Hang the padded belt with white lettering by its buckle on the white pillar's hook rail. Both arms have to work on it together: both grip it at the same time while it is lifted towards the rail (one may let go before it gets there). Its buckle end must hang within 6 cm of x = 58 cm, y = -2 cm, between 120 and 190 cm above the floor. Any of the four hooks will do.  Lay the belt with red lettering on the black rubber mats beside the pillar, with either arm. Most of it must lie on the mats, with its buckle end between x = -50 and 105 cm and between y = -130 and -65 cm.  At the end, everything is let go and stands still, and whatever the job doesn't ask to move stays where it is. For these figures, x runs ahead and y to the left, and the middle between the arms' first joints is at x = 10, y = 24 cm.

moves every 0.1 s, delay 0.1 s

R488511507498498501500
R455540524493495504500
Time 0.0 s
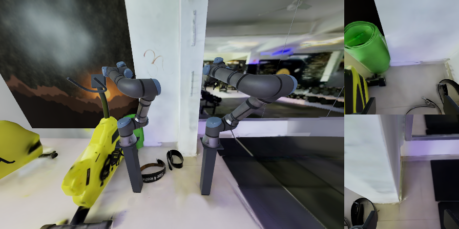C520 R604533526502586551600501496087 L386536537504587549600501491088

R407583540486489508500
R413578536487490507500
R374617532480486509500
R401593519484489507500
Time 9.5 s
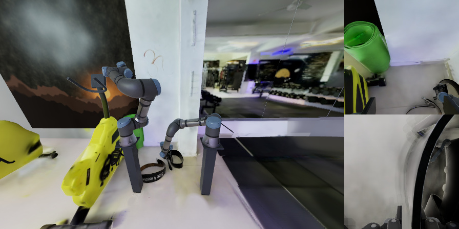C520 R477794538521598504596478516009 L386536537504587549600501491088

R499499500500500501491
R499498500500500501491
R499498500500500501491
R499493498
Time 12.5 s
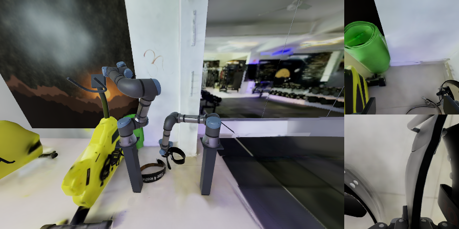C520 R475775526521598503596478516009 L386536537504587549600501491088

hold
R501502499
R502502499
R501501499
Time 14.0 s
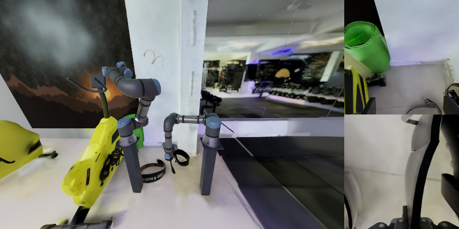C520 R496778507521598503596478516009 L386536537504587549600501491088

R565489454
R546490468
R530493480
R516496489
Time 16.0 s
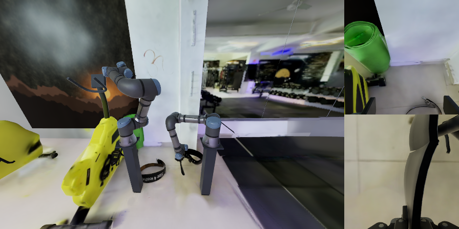C520 R529773508522597498597477495009 L386536537504587549600501491088

R591485540500529500491
R600484534500531500491
R608482526500533500491
R621480519500536500491
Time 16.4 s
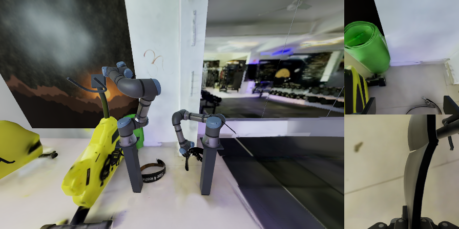C520 R554769518521597492592477469010 L386536537504587549600501491088

R629479510501539500491
R600483504501530500491
R598484496501530500491
R593484488501529500491
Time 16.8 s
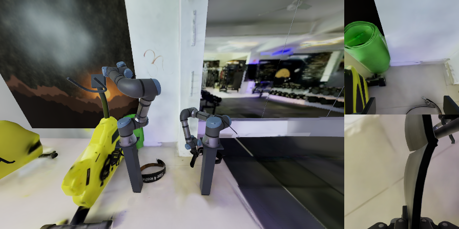C520 R582765520519597487579477444009 L386536537504587549600501491088

R591484483500529500491
R585485479500527500491
R572487479500524500491
R553490483501518501491
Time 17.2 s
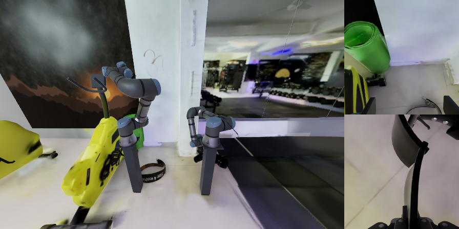C520 R601762516516597483566477428009 L386536537504587549600501491088

R534493489501512501491
R519495494501507500491
R509497498501503500491
R504498500
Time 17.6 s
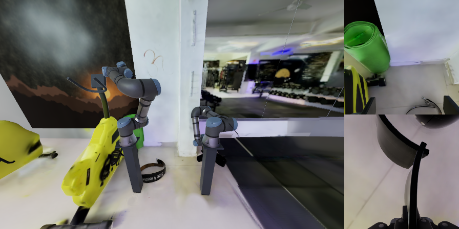C520 R612760512513597482557478421009 L386536537504587549600501491088

R502498501
R501499502
R501499502
R500499502
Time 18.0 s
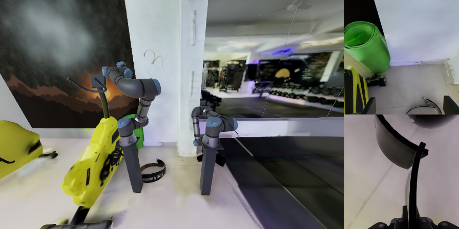C520 R612760512513597482556478421009 L386536537504587549600501491088

hold
hold
hold
hold
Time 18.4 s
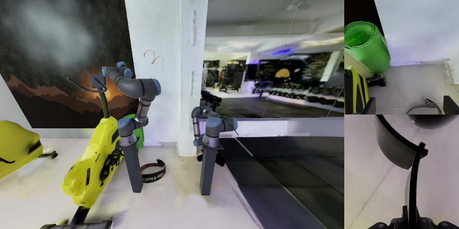C520 R612760512513598482556478420009 L386536537504587549600501491088

R503503502
R514510509500501501491
R532519520500502501491
R556531531500504501491
R583540538500505501491
R613546541500507501491
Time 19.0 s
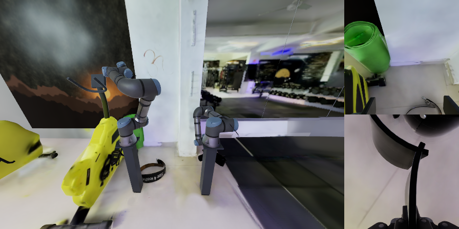C520 R621765518512598483555479419010 L386536537504587549600501491088

R596537531500506501491
R619536526500507500490
R643534515500507500490
R618526508500506500490
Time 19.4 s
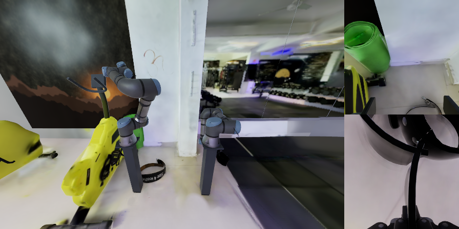C520 R647774527510598483551480416011 L386536537504587549600501491088

R644524495500506500489
R500500500500500500490
R500500500500500500490
R489500503500499500488
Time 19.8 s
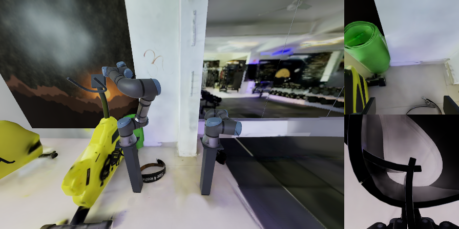C520 R654774525509598482550480416011 L386536537504587549600501491088

R492503504500499500489
R496503503500500500490
R498503501
R498502499
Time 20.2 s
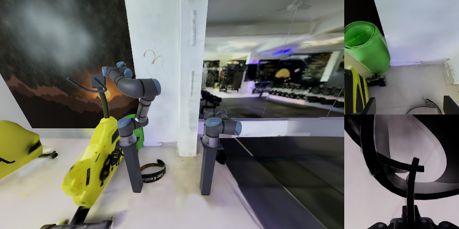C520 R652775527509598482550480416010 L386536537504587549600501491088

R499502498
R499502498
R499501498
hold
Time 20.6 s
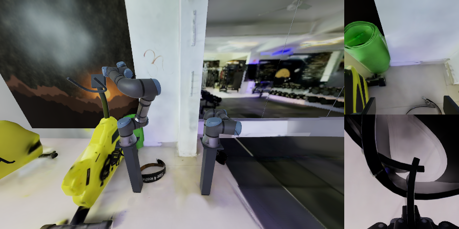C520 R652775527509598482550480416010 L386536537504587549600501491088

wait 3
R497505498502499498490
R495509496503499496490
R494511496504500495490
R493514495504500494490
R492516494505500493490
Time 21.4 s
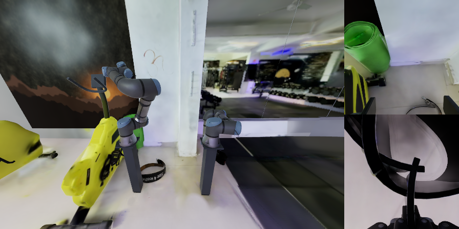C520 R650777526512598484550480416010 L386536537504587549600501491088

R492516494505500493490
R492517494506500492490
R492518494506500491490
R493517494506500492490
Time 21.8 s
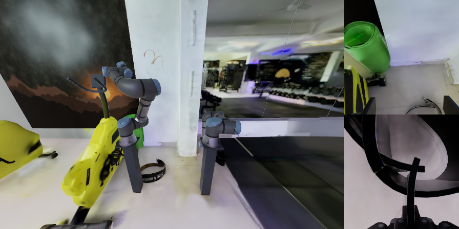C520 R648781524518598488549481415010 L386536537504587549600501491088

R493518495506500492490
R493519495506500492490
R495515497505500493490
R495514497505500493490
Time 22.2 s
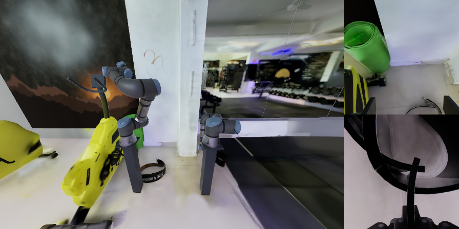C520 R646786523525597493547481414010 L386536537504587549600501491088

R495514498504500494490
R496512499504500494490
R497511499504500495490
R498507500503500496490
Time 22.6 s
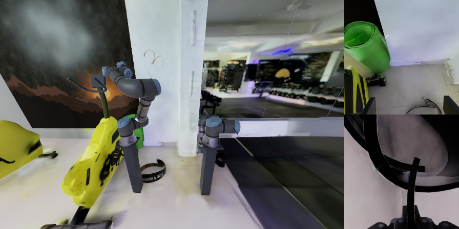C520 R645789522530595496546482413010 L386536537504587549600501491088

R499504500502500498490
R500502501501500499526
R500500502501500499526
R501500502501500500526
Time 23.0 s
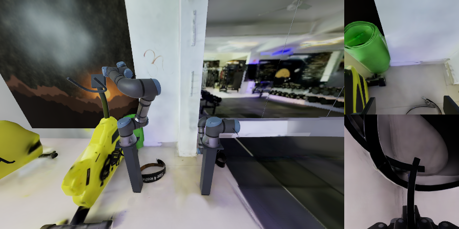C520 R645790521531595497546482413010 L386536537504587549600501491088

R501500502501500500526
R500494502500500500522
R499488502500500500506
R499483503
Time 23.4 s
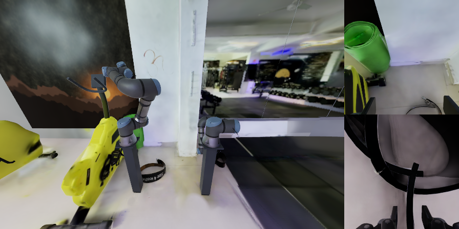C520 R645790522531595497546482413036 L386536537504587549600501491088

R498478505
R498476505
R497475505
R497474505
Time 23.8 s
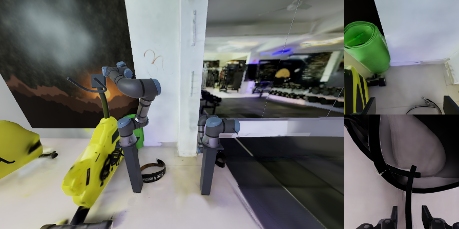C520 R644785522531595497546482413036 L386536537504587549600501491088

R498477505
R498477505
R498477505
R498476505
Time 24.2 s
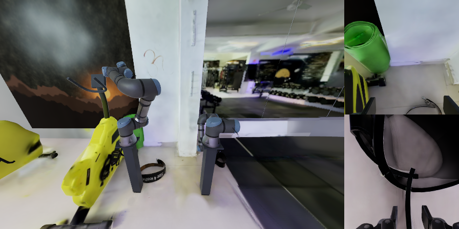C520 R644779523531595497546482413036 L386536537504587549600501491088

R498475505
R497474505
R497474505
R497474505
